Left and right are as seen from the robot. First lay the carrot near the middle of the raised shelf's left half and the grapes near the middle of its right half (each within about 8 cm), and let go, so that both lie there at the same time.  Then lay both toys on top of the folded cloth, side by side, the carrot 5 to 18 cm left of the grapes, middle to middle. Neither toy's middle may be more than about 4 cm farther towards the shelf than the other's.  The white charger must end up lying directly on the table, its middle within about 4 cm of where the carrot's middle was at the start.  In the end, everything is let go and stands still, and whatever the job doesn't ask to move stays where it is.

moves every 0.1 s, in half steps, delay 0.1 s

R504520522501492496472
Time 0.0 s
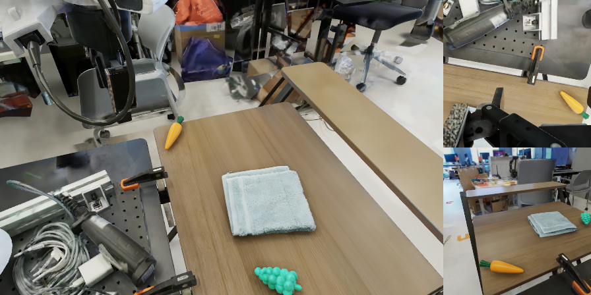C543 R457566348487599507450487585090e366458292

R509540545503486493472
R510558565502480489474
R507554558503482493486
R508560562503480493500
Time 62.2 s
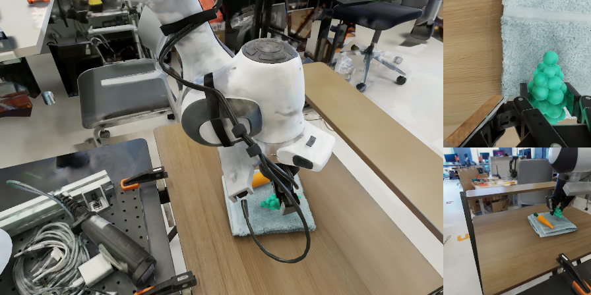C543 R533623341519598503483500599042e444477327

R487514494
R489510494
R488504492
R491502494
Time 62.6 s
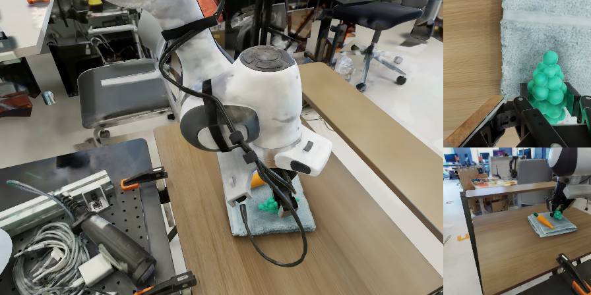C543 R532625341519598504482500598042e445478327

R489500494
R489500496
R489500496
R491498496
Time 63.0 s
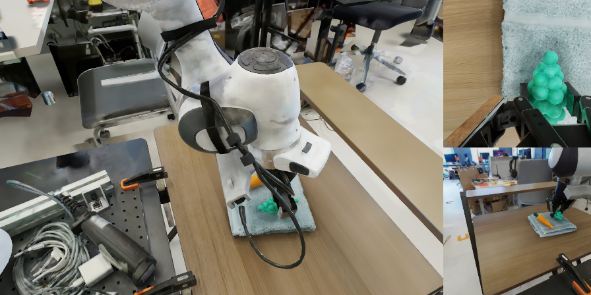C543 R532626341520598504482500598042e445478327

R495496497
R498494498
R498494500
R498494502
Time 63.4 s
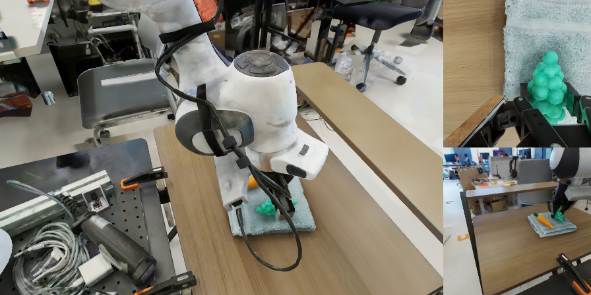C543 R531626341520598504482500598042e445478327

R498494502
R498494500
hold
hold
hold
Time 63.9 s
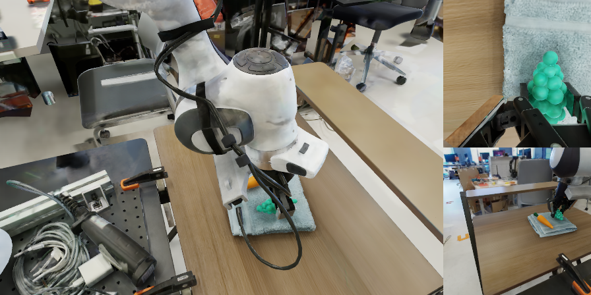C543 R531625341521598504482500598042e445478326

hold
hold
hold
R500502500498500500521
R500502500498500500521
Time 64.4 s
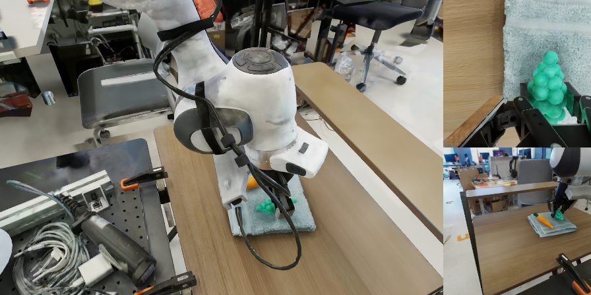C543 R531625341521598504482499598042e445477326

R500500500498500500521
R500500500498500500513
R491468498
R482436493
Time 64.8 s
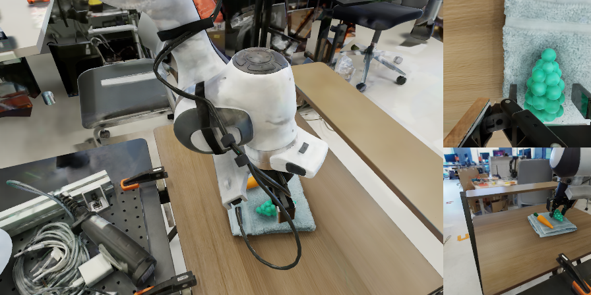C543 R531625341521598504482500598063e444477326

R460402483499498504500
R439378477500494508500
R417390469498490513500
R403410463497486515500
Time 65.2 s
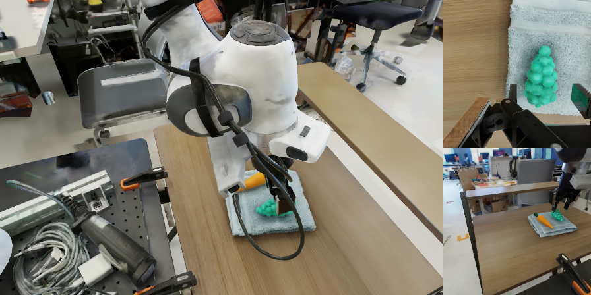C543 R526612339517598504479500598063e435469323

R399436460495484515500
R396460459493482518500
R398476458493480518500
R400484458493478518500
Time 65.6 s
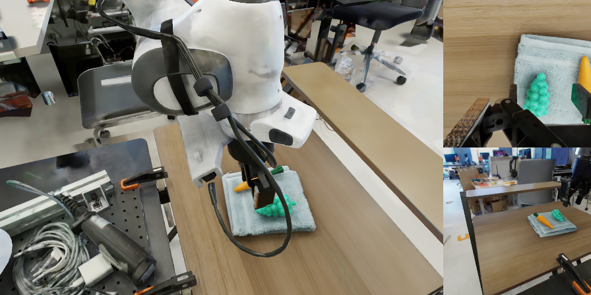C543 R513605334509600503473499596063e425461317

R404490457491478518500
R406492457491476518500
R408494456491476516500
R410494456491476516500
